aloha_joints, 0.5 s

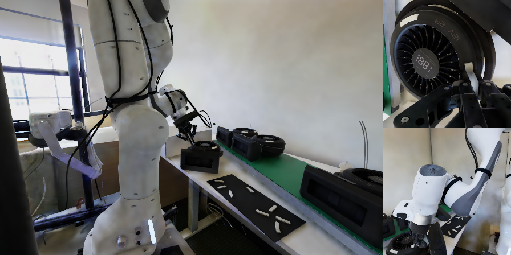R joints 4 -9 43 -150 -40 154 2, 359 321 123, 44 -8 -89, -88 14 -45, 11. Camera -75 -438 381, 48 85 -20, 87 -49 1
[0.075, -0.152, 0.750, -2.619, -0.693, 2.683, 0.037, 0.12]

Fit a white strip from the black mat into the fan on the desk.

[0.066, -0.134, 0.755, -2.611, -0.711, 2.682, 0.052, 0.00]
